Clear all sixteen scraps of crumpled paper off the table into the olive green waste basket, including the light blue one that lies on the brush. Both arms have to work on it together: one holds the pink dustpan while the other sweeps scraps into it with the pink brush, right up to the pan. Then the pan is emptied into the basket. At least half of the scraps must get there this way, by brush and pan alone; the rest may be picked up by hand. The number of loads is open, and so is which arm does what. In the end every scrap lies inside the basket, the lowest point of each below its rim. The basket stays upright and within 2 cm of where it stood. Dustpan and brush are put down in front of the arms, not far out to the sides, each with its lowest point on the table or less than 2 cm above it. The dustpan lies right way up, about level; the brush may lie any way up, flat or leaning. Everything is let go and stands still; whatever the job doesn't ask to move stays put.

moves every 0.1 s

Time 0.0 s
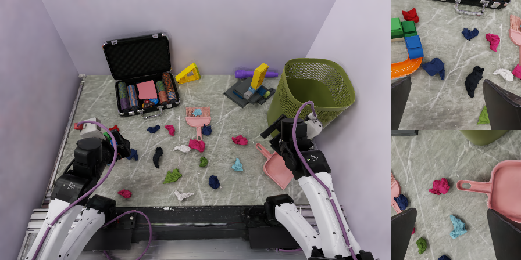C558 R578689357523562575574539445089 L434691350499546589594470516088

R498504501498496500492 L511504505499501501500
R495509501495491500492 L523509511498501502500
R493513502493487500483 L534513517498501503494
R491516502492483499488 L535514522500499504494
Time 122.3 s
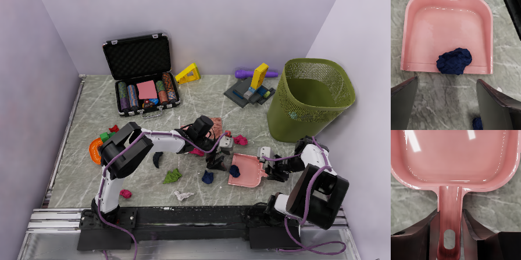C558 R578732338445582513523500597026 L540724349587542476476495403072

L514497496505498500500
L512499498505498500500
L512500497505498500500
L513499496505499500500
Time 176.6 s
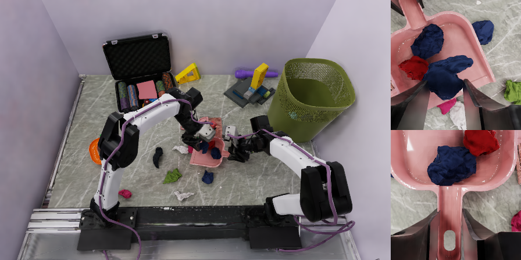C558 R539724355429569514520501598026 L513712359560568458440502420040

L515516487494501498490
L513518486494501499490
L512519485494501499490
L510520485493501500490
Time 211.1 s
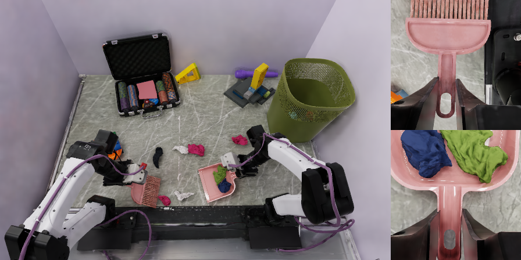C558 R548732337448584486474500596026 L442714323541591499490504401021

L547502499495484498490
L546503499495483500490
L545503500495482501490
L545504501495481502490
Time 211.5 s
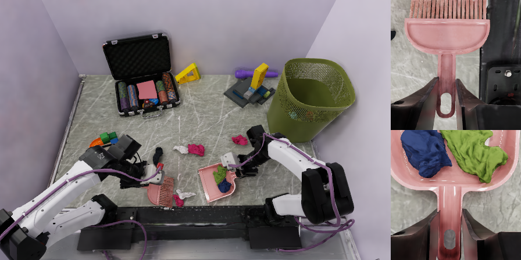C558 R548732337448584486474500596026 L459713321545589502496504400021

L544504503496481502490
L547502504497481502490
L550498505499482501490
L551493506500483499490
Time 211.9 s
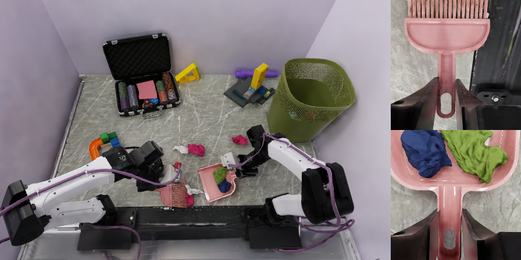C558 R548732337448584486474500596026 L470716320540592502507499400021

L553488509501484498490
L553486511502483497490
L553484514503485497490
L553483516504486497490
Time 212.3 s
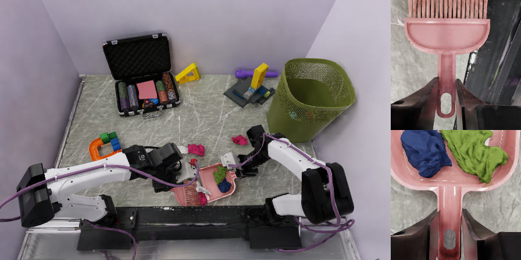C558 R548732337448584486474500596026 L483714319539592504517497401021

L551485518505489498490
L550488519505491497490
L543488517505493497490
R498499499 L539487516505494495490
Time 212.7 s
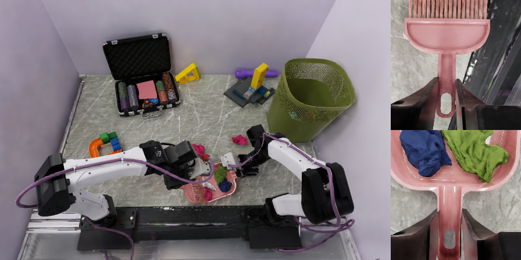C558 R549732337450585487473499596026 L491713321534594505523497403021

R496499498 L530474515507495491490
R496499498499501503490 L521462514508496487490
R496499498499501503490 L505460516508496488490
R496499498499501503490 L488461516507497491490
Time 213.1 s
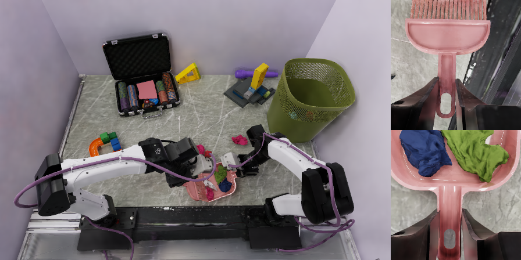C558 R549732337450585487473499596026 L492707322539592508524498403021

R497499498 L474466515505497495490
R498500498 L465473513503499499490
R499500498 L463479510501501501490
L465482507501502502490
